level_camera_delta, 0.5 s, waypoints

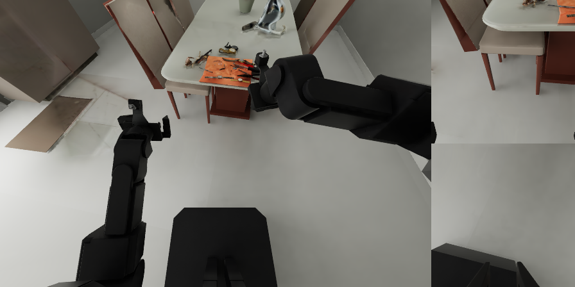R 129 312 319, -11 90 42, 97 0 25, 19. L -227 371 321, -7 33 94, 99 13 3, 99. Base. Camera 491, 0 87 50, 100 0 0

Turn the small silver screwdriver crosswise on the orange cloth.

R500500500500500500501 L500500500500500500500 B524501500
